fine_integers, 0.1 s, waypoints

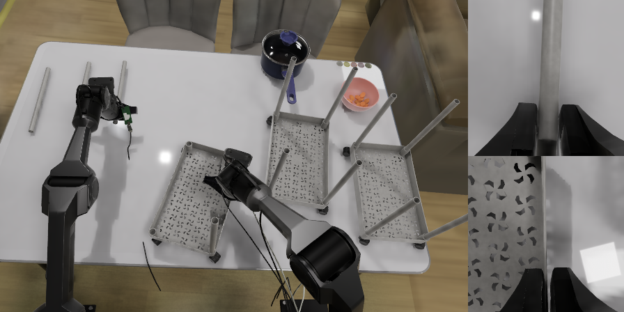R 357 -50 61, 23 -5 -97, -23 -97 -1, 2. L 603 325 21, 40 3 -91, 8 -100 0, 13. Camera -3 -2 919, 48 -4 -88, 5 -100 8
35691,-5037,6132,30752,-3595,3748,247,60323,32527,2082,-30545,-1164,-6450,1336

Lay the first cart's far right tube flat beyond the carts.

35383,-5362,5644,30449,-3628,3355,0,60207,32380,1346,-30575,-1160,-6373,2570
